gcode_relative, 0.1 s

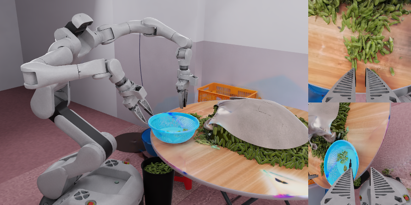R 465 -170 183, 37 40 -84, -21 -84 -50, 49. L 509 338 73, 1 -1 -100, -23 -97 1, 28. Camera 1030 -1601 825, -33 88 -34, 94 35 0

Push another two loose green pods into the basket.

T1 G91 G1 X0.0 Y0.0 Z0.0 A0.0 B0.0 C0.0 S49.8
T2 G91 G1 X1.9 Y6.1 Z-5.1 A0.6 B-0.1 C-0.1 S29.5
